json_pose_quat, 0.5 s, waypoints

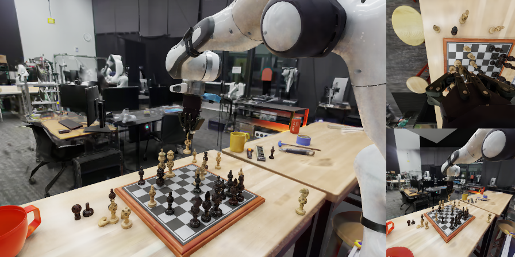R 634 -61 181, 1 5 -100, -100 -1 -1, 15. Camera 28 472 418, 72 -65 -25, -66 -75 5
{"arm": {"position": [0.634, -0.061, 0.181], "rotation": [0.021, -0.712, 0.702, 0.014], "gripper": 0.015}}

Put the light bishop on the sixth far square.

{"arm": {"position": [0.655, -0.028, 0.125], "rotation": [-0.001, -0.705, 0.710, 0.002], "gripper": 0.000}}
